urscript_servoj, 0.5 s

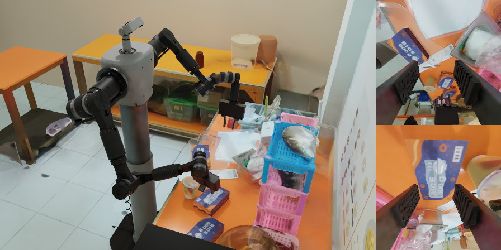R joints -63 72 81 -91 39 107 124, 546 -292 134, 8 29 -95, -95 32 2, 47. L joints -136 -95 141 -87 -44 107 -146, 545 102 261, -3 -21 -98, 99 -15 0, 47. Camera 861 -1478 1359, -28 78 -56, 94 34 0
servoj([-1.1003, 1.2584, 1.4184, -1.5967, 0.6727, 1.8669, 2.1658]) # right
rq_move(104) # right
servoj([-2.3790, -1.6505, 2.4589, -1.5098, -0.7706, 1.8672, -2.5423]) # left
rq_move(104) # left

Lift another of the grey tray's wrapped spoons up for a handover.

servoj([-1.0304, 1.2598, 1.4384, -1.6522, 0.6969, 1.9760, 2.2139]) # right
rq_move(103) # right
servoj([-2.3729, -1.6478, 2.4567, -1.5117, -0.7699, 1.8613, -2.5410]) # left
rq_move(102) # left
